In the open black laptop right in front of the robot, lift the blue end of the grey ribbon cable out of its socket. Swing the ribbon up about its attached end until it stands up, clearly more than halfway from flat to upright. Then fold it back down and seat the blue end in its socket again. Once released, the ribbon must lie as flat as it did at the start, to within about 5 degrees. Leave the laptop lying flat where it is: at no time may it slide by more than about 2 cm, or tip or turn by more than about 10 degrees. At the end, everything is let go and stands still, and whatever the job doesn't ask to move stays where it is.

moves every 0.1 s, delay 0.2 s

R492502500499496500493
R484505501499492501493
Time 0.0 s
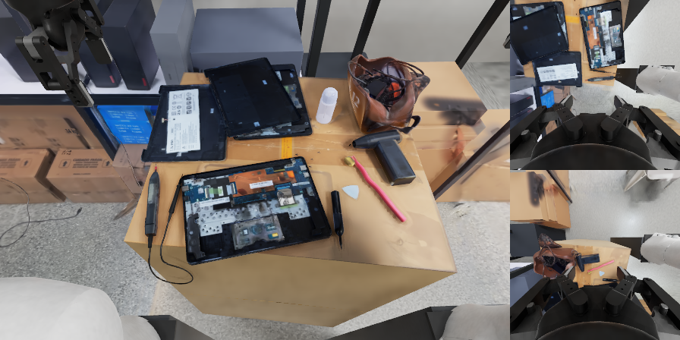C556 R601567333501600503499503400085e601486213 L448570329501600500501500400085e448486210

R469510501497486502488
R460514502496480503493
R454516503495478503488
R454516504495478503493
R455516503495478503488
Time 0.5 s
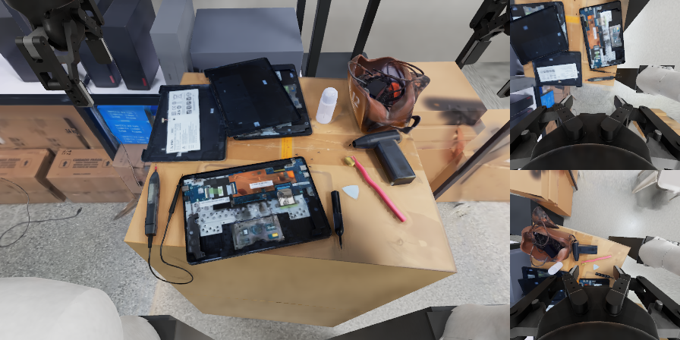C556 R587572333498600498525498403069e603484218 L448570329501600500501500400085e448486210

R454517503496477504493
R454518502496477504488
R455519501495478503493
R455520501495478503495
R455521502495477503500
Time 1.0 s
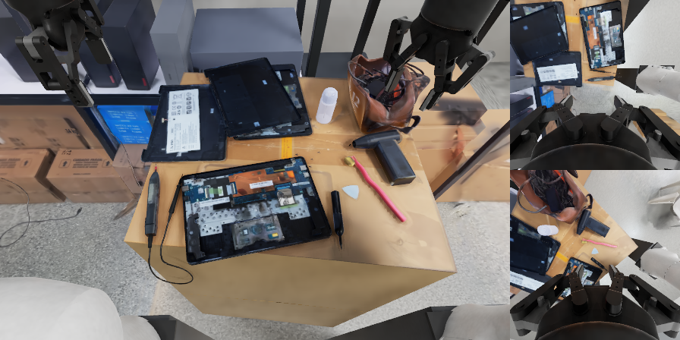C556 R560583333495599486568493427048e603479237 L448570329501600500501500400085e448486210

R457523501496477503500
R458524500495478503500
R459526498495478503500
R460528498495477503500
R463532496496477503500
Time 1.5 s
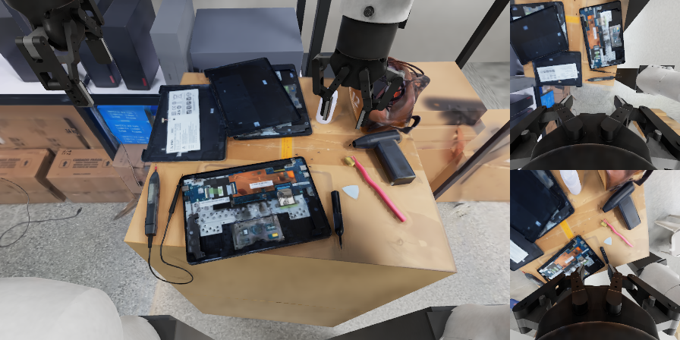C556 R537595332498597476593493464048e594479257 L448570329501600500501500400085e448486210

R465534495495478503500
R473536494495479503500
R477537493496479503500
R487534492497482503500
R493530492497486502500
